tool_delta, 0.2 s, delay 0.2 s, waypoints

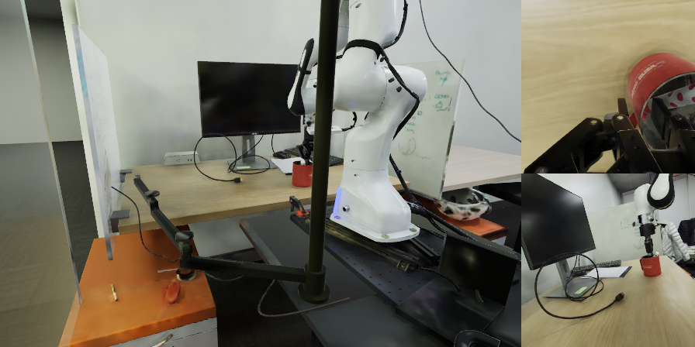R 216 301 1192, 0 100 1, -97 1 -24, 29. Camera 385, 0 27 96, 100 -1 0

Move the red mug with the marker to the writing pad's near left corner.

R503500399500501500540
